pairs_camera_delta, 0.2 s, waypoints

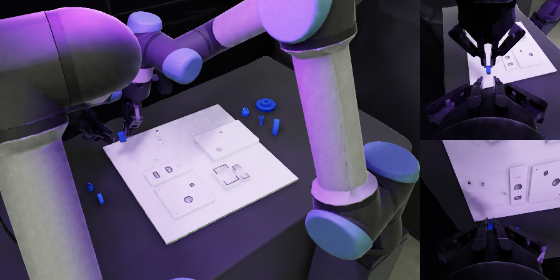R -210 -30 1153, -23 79 56, 36 61 -71, 11. L -263 -13 1141, 57 47 67, 34 61 -71, 26. Camera 835, 0 -76 -65

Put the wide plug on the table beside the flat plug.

R: position x=+0 y=+1 z=+0 rotation rx=+0.3 ry=-0.1 rz=+0.2 grip=-11 | L: position x=+10 y=+0 z=+6 rotation rx=+0.1 ry=-0.1 rz=+0.4 grip=-1
